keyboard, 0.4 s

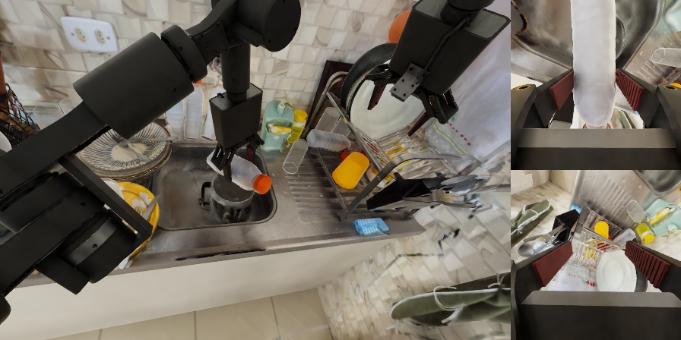R 331 214 390, 37 87 33, -67 0 74, 84. L 50 430 383, 17 98 6, 74 -17 66, 62. Camera 721, 15 73 67, 98 -21 0

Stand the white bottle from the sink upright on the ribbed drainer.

L> d66 r18 w7 k7 q20 l21 x11
